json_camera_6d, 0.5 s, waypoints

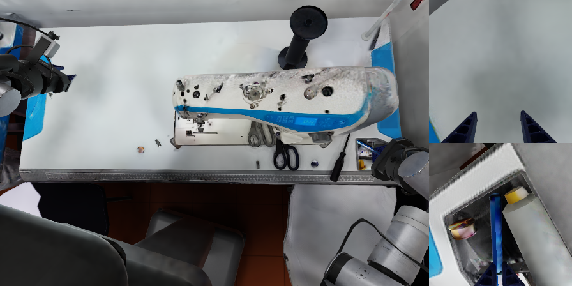R 479 26 813, 21 -17 96, -48 84 25, 7. L -437 -212 815, 17 -39 91, 84 54 8, 40. Camera 843, -8 -16 -98
{"right": {"position": [0.479, 0.026, 0.813], "rotation": [0.853, 0.514, -0.097, -0.478, 0.841, 0.253], "gripper": 0.007}, "left": {"position": [-0.437, -0.212, 0.815], "rotation": [0.516, -0.749, -0.416, 0.841, 0.536, 0.076], "gripper": 0.040}}

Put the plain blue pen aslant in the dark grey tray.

{"right": {"position": [0.480, 0.027, 0.815], "rotation": [0.853, 0.516, -0.080, -0.483, 0.838, 0.253], "gripper": 0.022}, "left": {"position": [-0.437, -0.212, 0.814], "rotation": [0.516, -0.749, -0.416, 0.840, 0.537, 0.076], "gripper": 0.040}}
